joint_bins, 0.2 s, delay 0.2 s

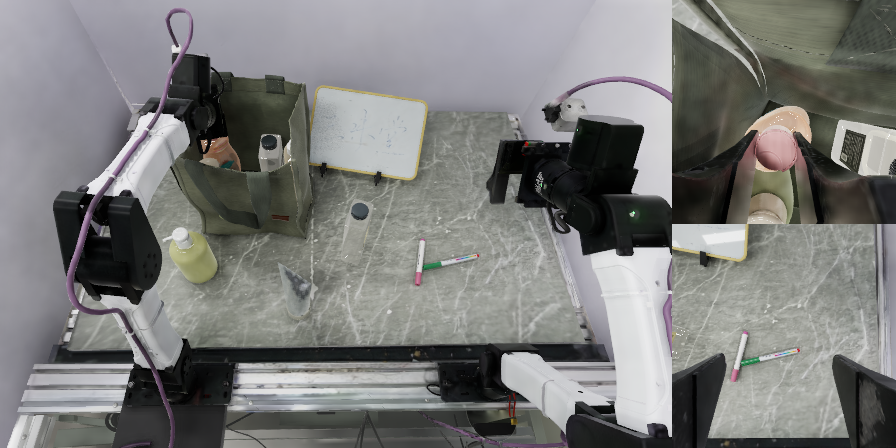R joints 1 59 76 -52 0 0, 280 -301 319, 82 2 -57, 2 -100 0, 88. L joints -6 107 94 -30 -13 -11, 501 278 205, 74 13 -66, 17 -98 0, 30. Camera -126 34 852, 51 -4 -86, -1 -100 4

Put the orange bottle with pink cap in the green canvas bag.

128 128 128 128 128 128 247 128 127 126 130 128 128 117
